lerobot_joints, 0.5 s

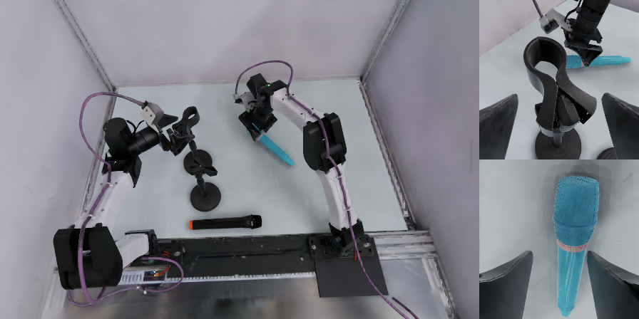R joints 27 134 117 -58 -9 -15, 428 -73 59, 17 25 -95, 68 -73 -7, 58. L joints 2 65 39 18 53 6, 328 180 253, 61 -79 -7, -79 -61 1, 85. Camera -181 15 937, 49 -1 -87, -4 -100 -1
{"right_j1.pos": 27.0, "right_j2.pos": 133.9, "right_j3.pos": 117.4, "right_j4.pos": -58.4, "right_j5.pos": -8.6, "right_j6.pos": -14.9, "right_grip.pos": 67, "left_j1.pos": 1.7, "left_j2.pos": 65.0, "left_j3.pos": 38.7, "left_j4.pos": 17.9, "left_j5.pos": 53.2, "left_j6.pos": 5.7, "left_grip.pos": 99}

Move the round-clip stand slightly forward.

{"right_j1.pos": 30.7, "right_j2.pos": 111.8, "right_j3.pos": 81.0, "right_j4.pos": -11.8, "right_j5.pos": -26.6, "right_j6.pos": -16.1, "right_grip.pos": 68, "left_j1.pos": 1.7, "left_j2.pos": 65.0, "left_j3.pos": 38.7, "left_j4.pos": 17.9, "left_j5.pos": 53.2, "left_j6.pos": 5.7, "left_grip.pos": 100}
